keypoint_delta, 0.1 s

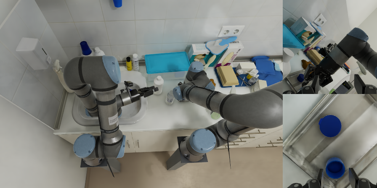R 306 969 581, 0 100 -1, 73 -1 -68, 45. L 76 784 519, 93 0 38, 27 -71 -66, 60. Camera 1015, -1 85 52, 100 1 0

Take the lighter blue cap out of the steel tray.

R500510501497500503503500496 L500500500499503503501497497
